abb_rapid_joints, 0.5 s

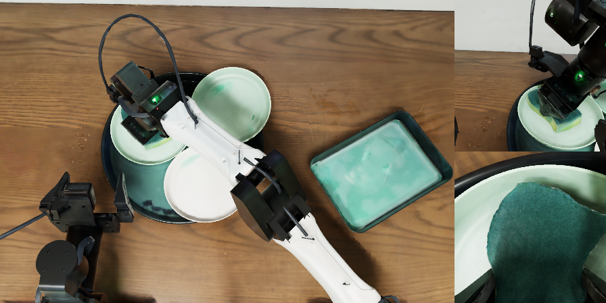R joints 46 156 141 -51 -2 -2, 421 201 27, 26 32 -91, 77 -64 0, 53. L joints -1 2 2 -8 -1 -1, 242 250 175, 99 1 -14, 1 -100 2, 95. Camera 29 16 901, 35 0 -94, 2 -100 1
T_ROB_R: MoveAbsJ [46.1,155.6,141.4,-51.0,-1.5,-1.5], vmax, fine, tool0;
T_ROB_R: g_MoveTo 53.0;
T_ROB_L: MoveAbsJ [-1.2,1.9,2.2,-8.4,-1.1,-1.0], vmax, fine, tool0;
T_ROB_L: g_MoveTo 95.2;

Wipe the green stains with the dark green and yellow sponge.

T_ROB_R: MoveAbsJ [45.6,153.6,136.9,-48.7,-1.7,-1.4], vmax, fine, tool0;
T_ROB_R: g_MoveTo 12.2;
